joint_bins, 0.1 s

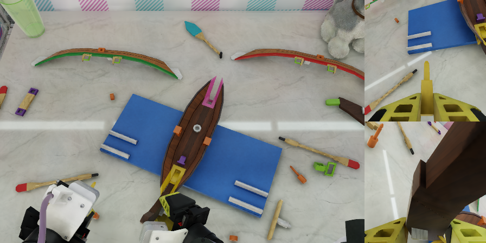R joints 82 100 25 49 33 -33, 148 59 77, 65 67 -36, 67 -27 69, 32. L joints -88 39 38 -72 -48 -47, 130 194 173, 74 -16 -65, -42 -87 -26, 10. Camera 12 2 714, 46 3 -89, 1 -100 -2

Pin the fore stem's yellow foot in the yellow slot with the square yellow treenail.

128 128 128 128 128 128 0 146 141 138 127 144 156 0
